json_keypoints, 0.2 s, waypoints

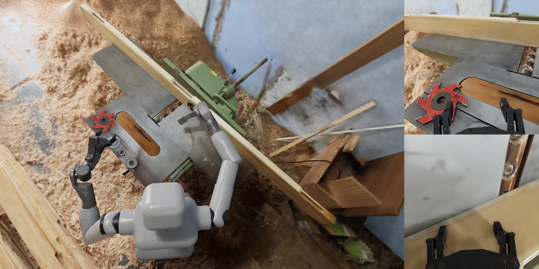R 685 -174 52, 47 9 -88, 66 62 42, 72. L 469 326 149, 93 -27 -26, -29 -96 -1, 72. Camera 4 6 1329, 36 -17 -92, -6 -99 16
{"right": {"points": [628.5, -185.6, 157.1, 654.9, -202.9, 32.5, 715.9, -145.6, 71.7]}, "left": {"points": [358.2, 358.4, 180.5, 456.0, 281.3, 148.6, 482.5, 369.8, 149.5]}}

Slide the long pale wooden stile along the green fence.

{"right": {"points": [640.5, -208.7, 157.9, 667.0, -229.3, 33.8, 729.9, -173.6, 72.4]}}
